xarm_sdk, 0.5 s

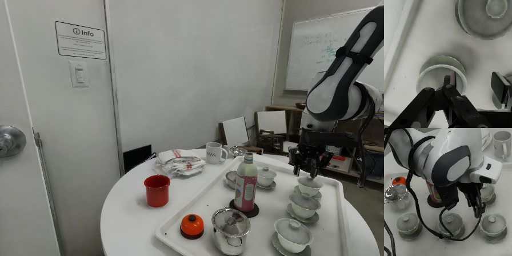R 492 -101 117, 3 0 -100, 86 51 2, 45. Camera 425 611 435, 61 -75 -26, -77 -64 2
arm.set_servo_cartesian([491.5, -100.7, 116.8, 178.8, 1.0, 120.9])
arm.set_gripper_position(450)

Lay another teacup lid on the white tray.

arm.set_servo_cartesian([470.7, -37.9, 119.4, 180.0, 0.2, 120.3])
arm.set_gripper_position(454)
